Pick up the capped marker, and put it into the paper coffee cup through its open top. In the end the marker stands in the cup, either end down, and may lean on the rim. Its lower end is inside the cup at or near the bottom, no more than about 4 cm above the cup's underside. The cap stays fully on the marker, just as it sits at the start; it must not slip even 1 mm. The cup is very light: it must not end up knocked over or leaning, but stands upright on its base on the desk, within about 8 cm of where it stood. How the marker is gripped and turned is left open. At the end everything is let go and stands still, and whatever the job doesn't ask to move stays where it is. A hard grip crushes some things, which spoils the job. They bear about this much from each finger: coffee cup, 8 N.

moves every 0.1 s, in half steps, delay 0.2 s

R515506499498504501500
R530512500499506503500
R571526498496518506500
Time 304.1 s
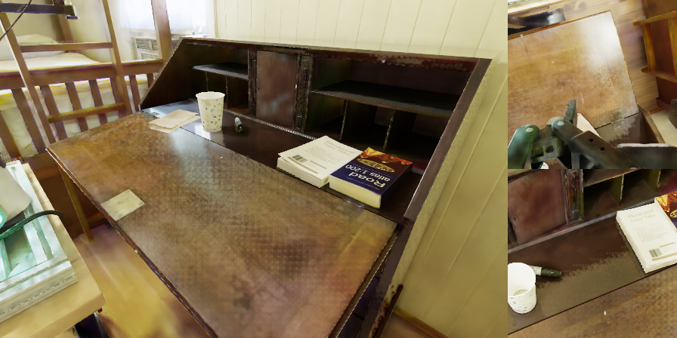C529 R380494440480598510450481584087e346425324

R608540498492528507500
R641554497489540512500
R658562497488546515500
R662566496487552517500
R662564496486556520500
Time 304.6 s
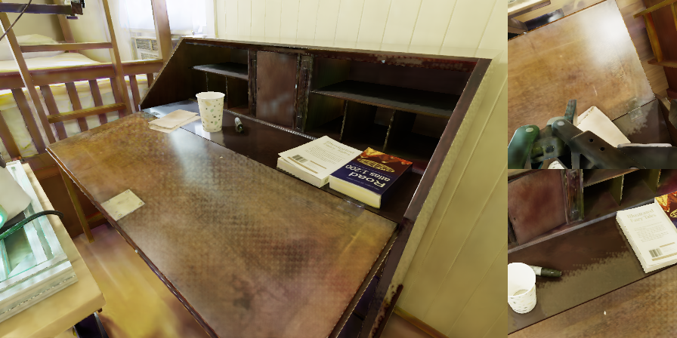C529 R394499439477597510463482591087e348423330

R656558498486558522500
R655554500488560521500
R653554501489562523493
R651556502492564526493
R648558505495564527489
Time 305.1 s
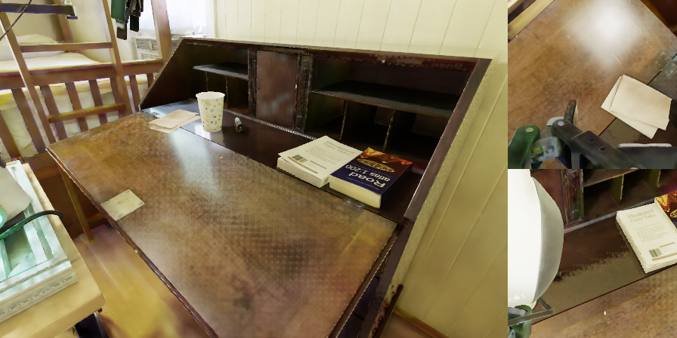C529 R423512436469594514500486599087e361417345

R647558508499566528495
R646560510502568529489
R644562511504568530494
R642564511506568530489
R641566514508568529494
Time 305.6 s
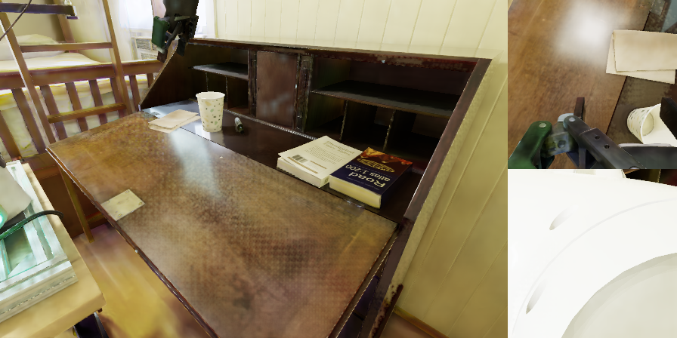C529 R449524434463589526541490591071e380417357

R637570515512570528489
R636572518514570527494
R630578520515570524489
R627584523517570524494
R614590530518568521490
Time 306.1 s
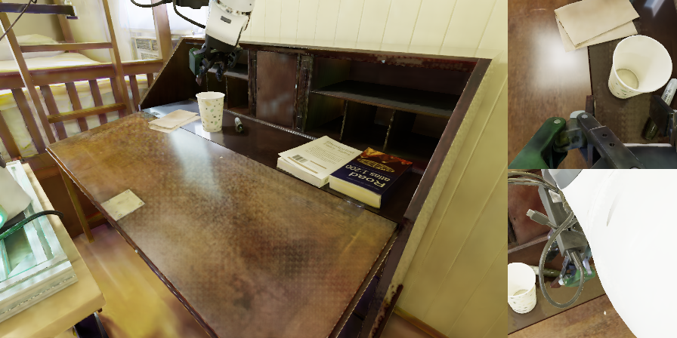C529 R472537434465580549577495564056e399423365

R604596536519564519495
R580592542515552514500
R561586546513540508500
R541564543510524503500
R527544539506512500500
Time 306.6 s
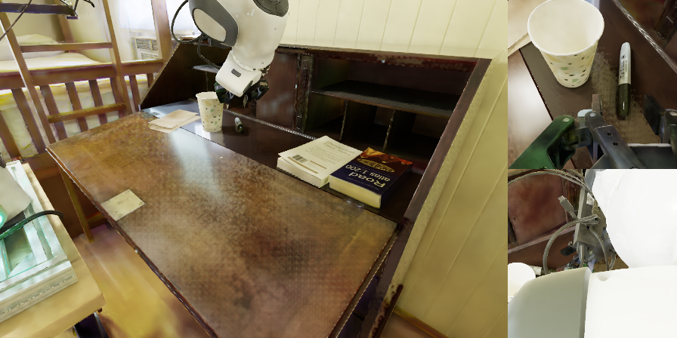C529 R489555438479570569596500529045e414431370

R522522526504506499500
R521504518
R519496512
R519494510
R516496509
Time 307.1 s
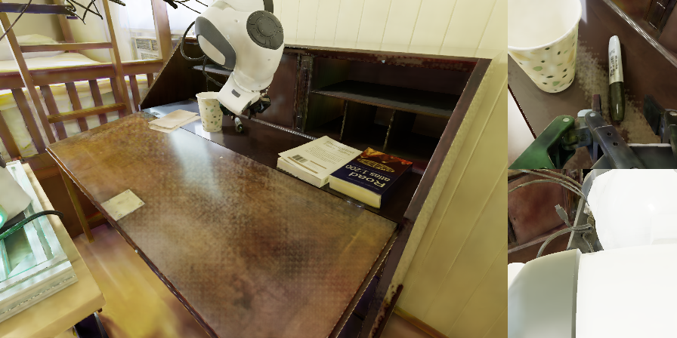C529 R492563442483568572598501522045e419436373

R513496508
R511498507
R508500504
R505502502
hold
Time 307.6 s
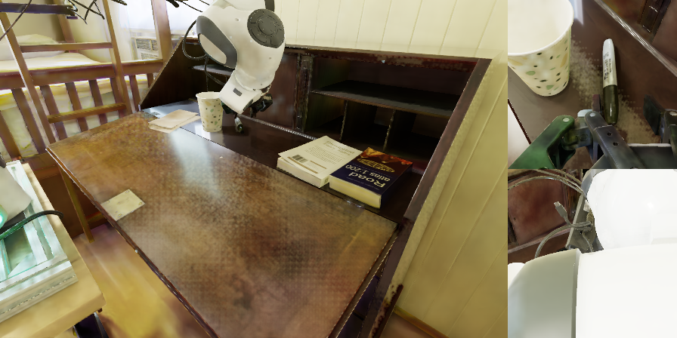C529 R493562443484567572598500521045e419436373

hold
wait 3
R496506508
R493512515
R485530537500502500495
R479546556500502500495
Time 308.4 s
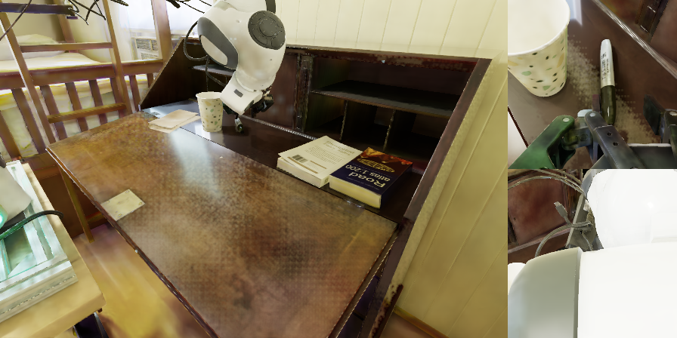C529 R494562444485567573598500521045e420437374

R478556565498502501494
R479560567
R486552551
R496542536
R501530521
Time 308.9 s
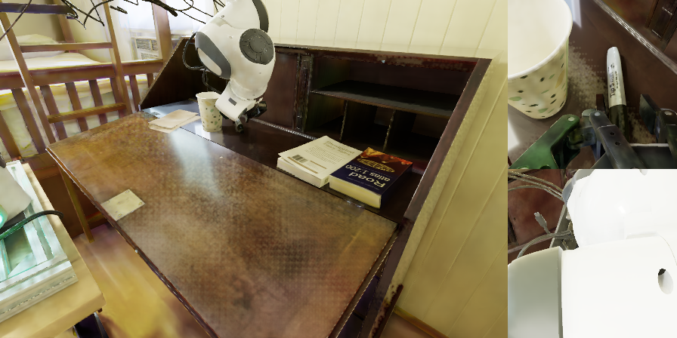C529 R489571455485567573598500519039e423440378

R505522513
R505514509
R502508506
R501504504
hold
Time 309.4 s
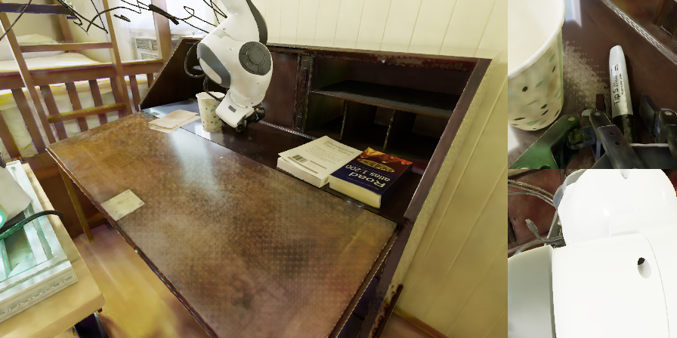C529 R489575457485567573598501519039e425444380

hold
hold
hold
hold
hold
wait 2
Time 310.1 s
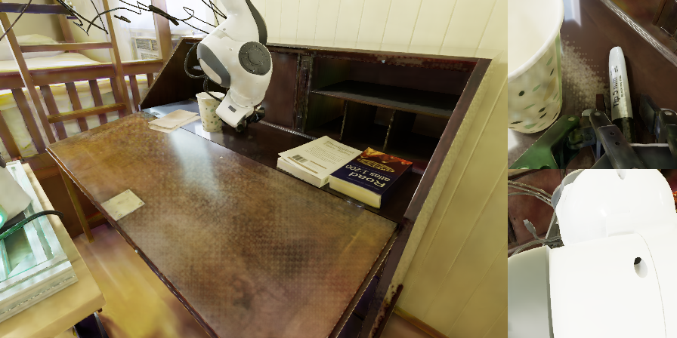C529 R489575458485567573598500520039e425444381

hold
hold
hold
hold
hold
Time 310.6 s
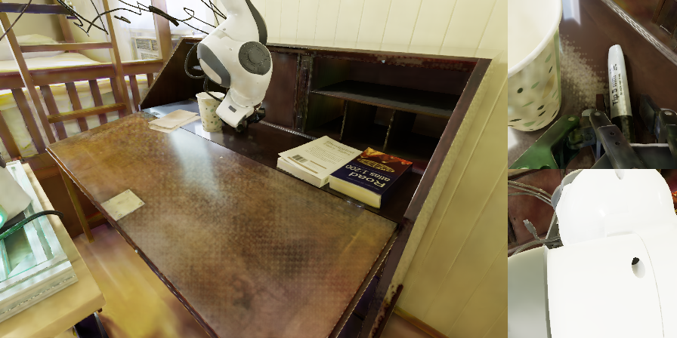C529 R490575457486567572598500519039e425444381

R499500503501500502461
R499500503501500502461
R498500501501500502464
R498498501500500500474
R500498500500500500481
R500498500500500500481
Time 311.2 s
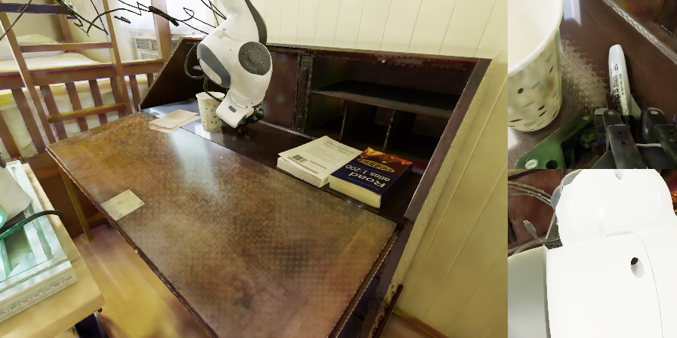C529 R489575457486567572598500519019e425444381

R501488502500500500481
R503478501
R506448500
R508420497
R504382492487494498490
R496354489473488497490
R486344484457480492490
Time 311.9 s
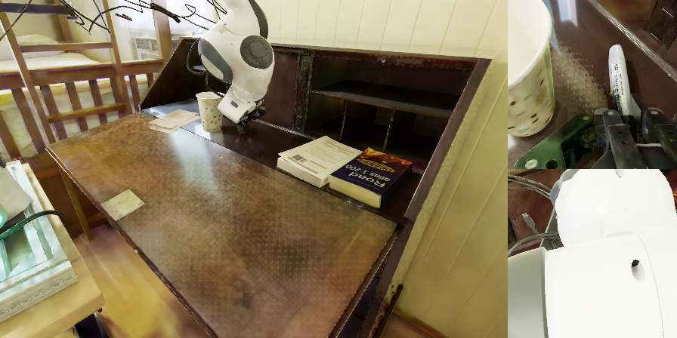C529 R492571458487568572598499519019e422442381

R477344483447478489490
R467364478439476483490
R464384470434476481490
R462406465433476479490
R465420461433476477490
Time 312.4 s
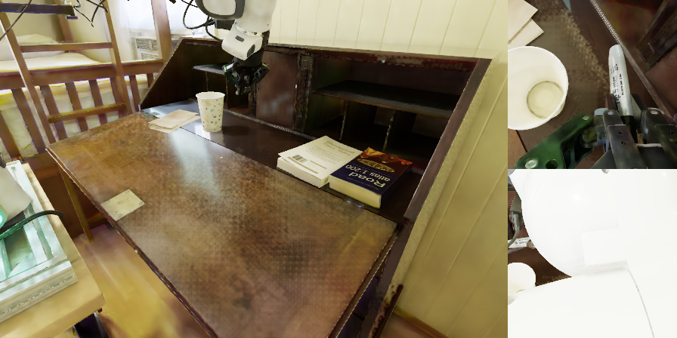C529 R492546457485587548595498532019e409431378

R467434461433476473490
R469440460434474470490
R466446459435474466490
R466450459436474463490
R466456457440476462490
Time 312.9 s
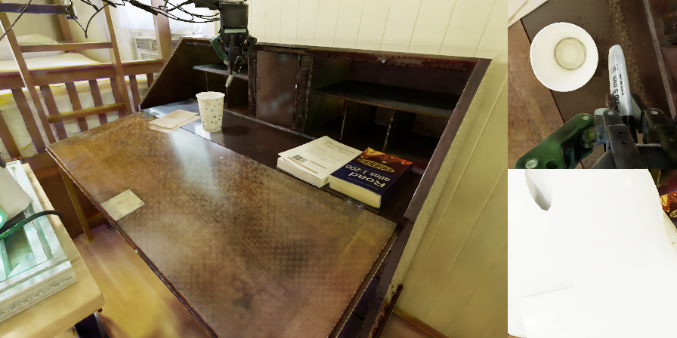C529 R485533453498600506587499549019e399426378

R466462457444476462490
R466472459452480466490
R464480460460482470490
R470488462470486476490
R473490465479490482490
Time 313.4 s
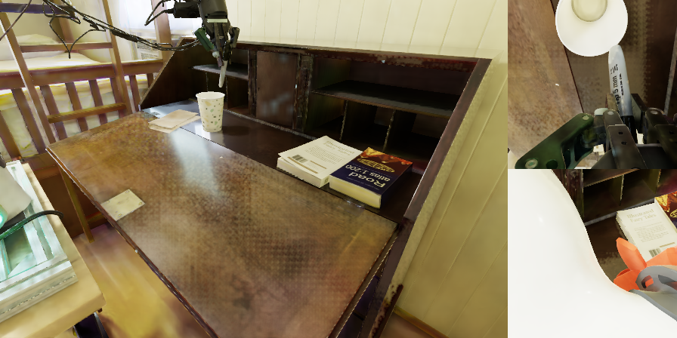C529 R480528449522594473579500562019e393424379

R482488468486494490490
R488486472492496494490
R489484476494496496490
R491484480495498498490
R491484480
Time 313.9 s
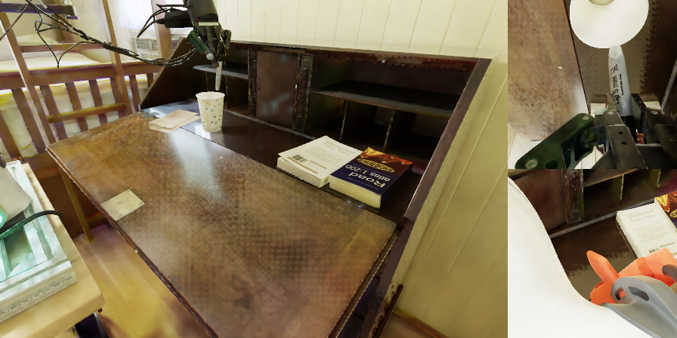C529 R477529447530588465576500565019e391424380

R491486482
R492488484
R494492489
R495496493
hold
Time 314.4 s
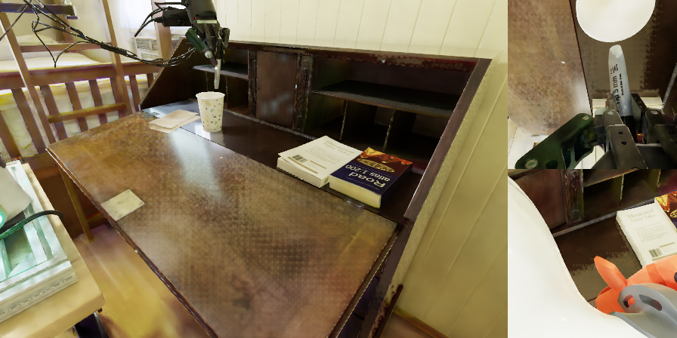C529 R476527445531587463576500565019e390423378

hold
R503502501
R503502503
R503502503
R503502503
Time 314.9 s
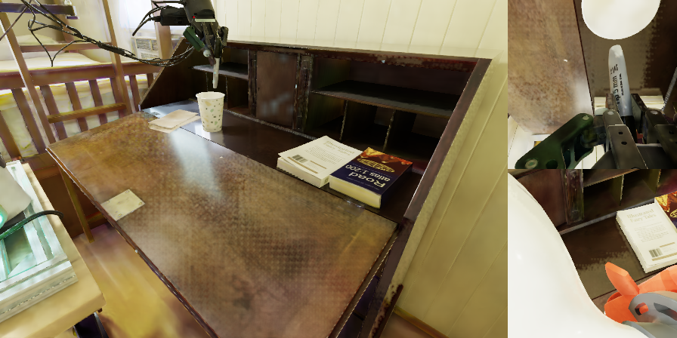C529 R476527444532587463576501565019e390423377

R501502504
R501502504
R503502503
R503502503
R503502503
R503502503
R503502503
R503502503
R503502503
R503500503
R503500503
R503498503
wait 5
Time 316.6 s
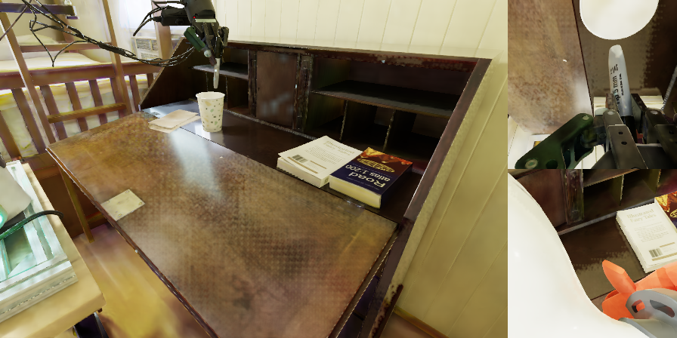C529 R476527444532587463576500565019e390423378

R494502506
R489502512
R475506530
R461510546
R459538546
R463562539
R476584523
R488598515
R496598508
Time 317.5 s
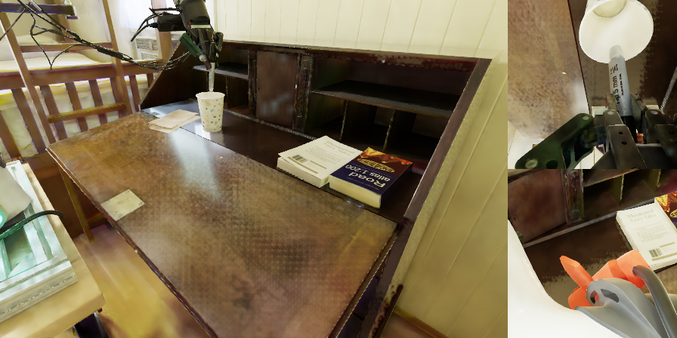C529 R471532450532587463575500566019e390425382

R497594503
R499578498
R501564496
R501548496
R501538496
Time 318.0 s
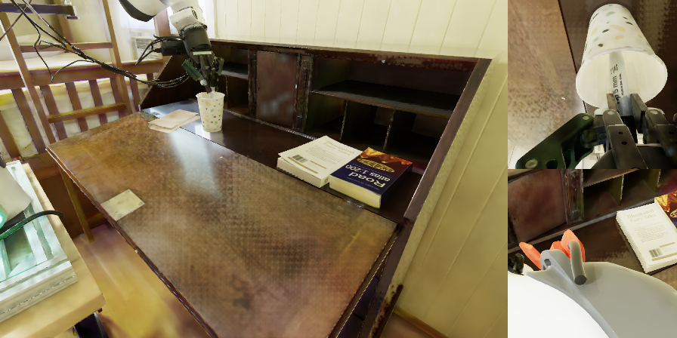C529 R470549452531587462576502565019e394429389

R499528496
R499522496
R499514496
R498510494
R498506494
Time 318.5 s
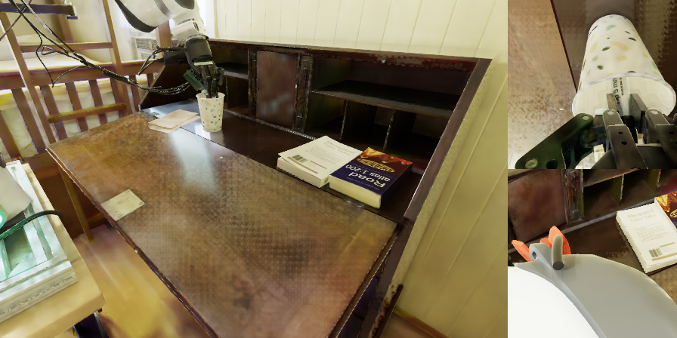C529 R470555452531587462576502565019e396431392

R498504494
R498504494
R498504494
R498502494
R496498495
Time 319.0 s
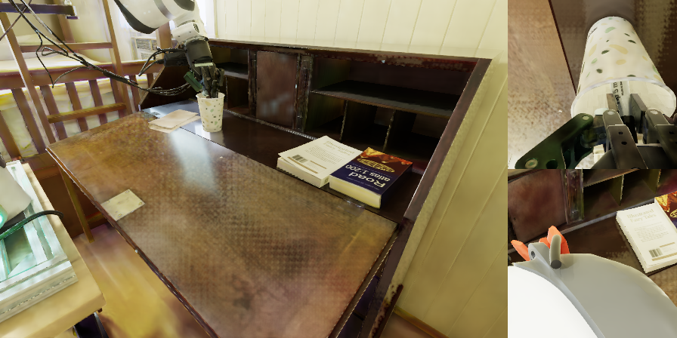C529 R470556452531587462576501565019e396432392

R497494497
R495492498
R497492499
R497494499
R497496499
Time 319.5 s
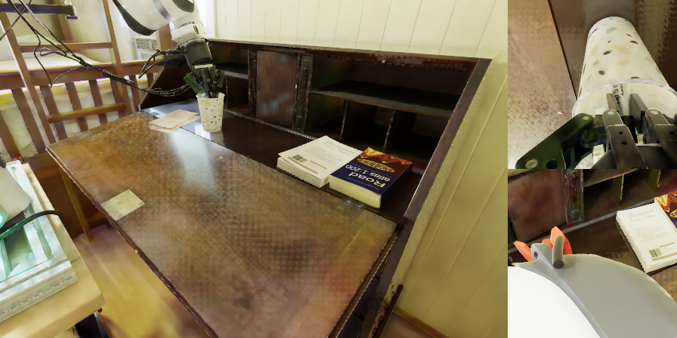C529 R470556452531587463576501565019e396431392

hold
hold
hold
hold
hold
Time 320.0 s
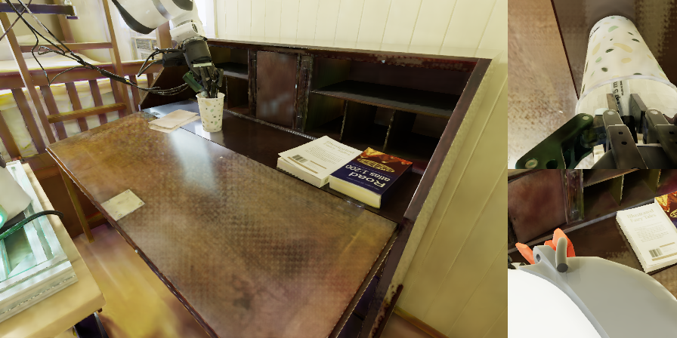C529 R470556452532587463576500566019e395431391

R501502502500500500514
R501500502500500500510
R501500502500500500510
hold
hold
hold
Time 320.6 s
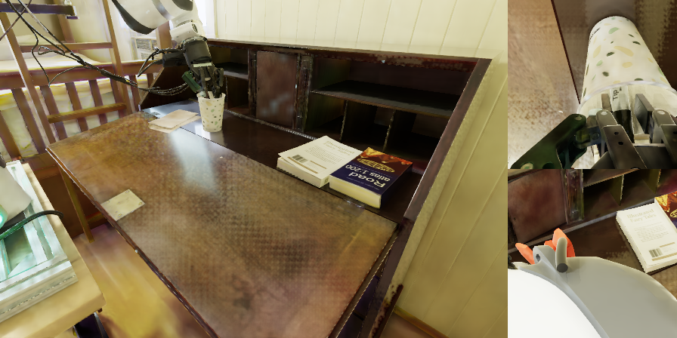C529 R470556452532587463576500566029e395431391

R499492504
R498486505
R491464512
R487442517
R480412522500500500506
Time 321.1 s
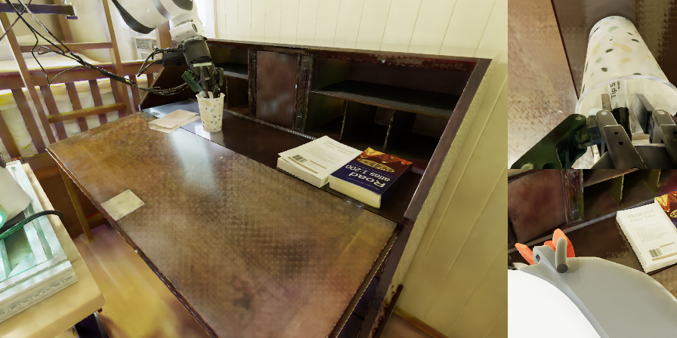C529 R470555452532588464575500566029e395430390

R473392525498500501506
R469390521497502503531
R467398520496502506526
R472426512494502508540
R477450508494500508540
